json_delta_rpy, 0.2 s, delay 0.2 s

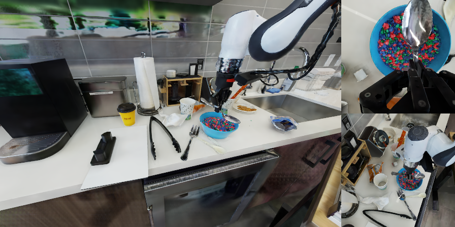R 475 225 121, 1 0 -100, -8 100 0, 10. Camera 186 667 370, 74 -47 -49, -54 -84 0

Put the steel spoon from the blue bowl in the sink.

{"arm": {"position": {"x": 0.4, "y": 0.4, "z": -0.1}, "rotation": {"roll": 0.0, "pitch": -0.2, "yaw": -0.3}, "grip": 0.00}}
